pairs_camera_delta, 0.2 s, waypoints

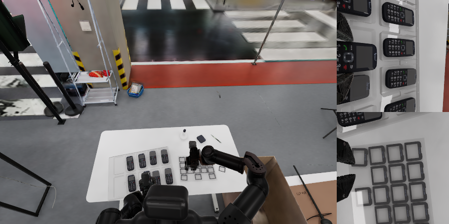R 155 420 1184, -1 62 78, 100 5 -3, 18. L -154 487 1196, -15 -7 99, 98 -15 13, 54. Camera 1279, 1 -65 -76

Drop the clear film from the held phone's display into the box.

R: position x=-16 y=+0 z=+0 rotation rx=-0.4 ry=-0.1 rz=+0.2 grip=-2 | L: position x=+61 y=-3 z=-3 rotation rx=+0.3 ry=+3.8 rz=+3.9 grip=-24
